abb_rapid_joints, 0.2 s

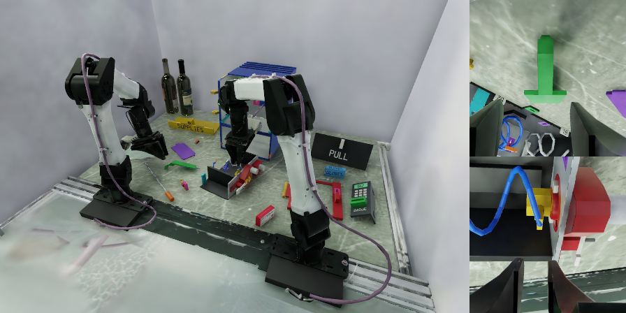R joints 49 118 101 -75 4 56, 229 -20 107, 3 -8 -100, -14 -99 7, 13. L joints 15 92 52 -66 14 -97, 214 286 64, -17 -32 -93, 88 37 -29, 44. Camera -447 -266 627, 77 29 -58, 35 -94 0
T_ROB_R: MoveAbsJ [48.5,117.6,100.8,-75.3,4.3,56.2], vmax, fine, tool0;
T_ROB_R: g_MoveTo 12.9;
T_ROB_L: MoveAbsJ [15.1,91.6,52.5,-66.1,13.8,-97.1], vmax, fine, tool0;
T_ROB_L: g_MoveTo 44.3;

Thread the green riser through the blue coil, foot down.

T_ROB_R: g_MoveTo 11.5;
T_ROB_L: MoveAbsJ [14.4,93.7,50.0,-61.2,14.6,-98.2], vmax, fine, tool0;
T_ROB_L: g_MoveTo 44.4;
